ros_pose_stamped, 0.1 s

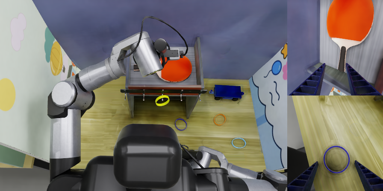R 182 -92 38, 22 61 -76, 94 -34 0, 80. L 500 -37 441, 48 -14 -87, -88 -9 -47, 46. Camera -24 -26 1255, 41 2 -91, 2 -100 -2
right_pose: {position: {x: 0.1825, y: -0.0915, z: 0.0379}, orientation: {x: -0.769, y: -0.539, z: -0.282, w: 0.196}}
right_gripper: {position: 0.0804}
left_pose: {position: {x: 0.5004, y: -0.0371, z: 0.4409}, orientation: {x: -0.701, y: 0.664, z: -0.230, w: 0.121}}
left_gripper: {position: 0.0464}

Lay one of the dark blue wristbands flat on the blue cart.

right_pose: {position: {x: 0.1855, y: -0.0842, z: 0.0201}, orientation: {x: -0.769, y: -0.539, z: -0.282, w: 0.197}}
right_gripper: {position: 0.0871}
left_pose: {position: {x: 0.5006, y: -0.0370, z: 0.4410}, orientation: {x: -0.701, y: 0.664, z: -0.230, w: 0.121}}
left_gripper: {position: 0.0475}
